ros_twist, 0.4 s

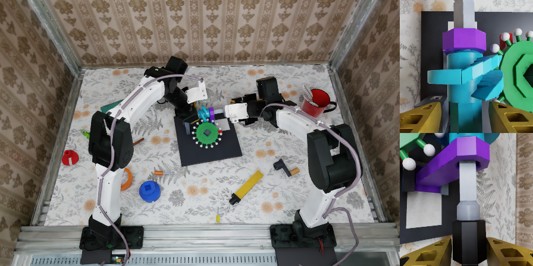R 424 -105 119, 46 61 -65, 75 13 65, 27. L 406 35 126, 4 -49 -87, -98 -17 5, 39. Camera -161 0 965, 50 2 -87, 0 -100 -2

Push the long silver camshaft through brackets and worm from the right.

right_twist: {linear: {x: -0.001, y: 0.004, z: 0.001}, angular: {x: 0.02, y: 0.00, z: 0.02}}
right_gripper: {position: 0.025}
left_twist: {linear: {x: -0.013, y: 0.069, z: 0.080}, angular: {x: 0.05, y: 0.00, z: -0.04}}
left_gripper: {position: 0.038}
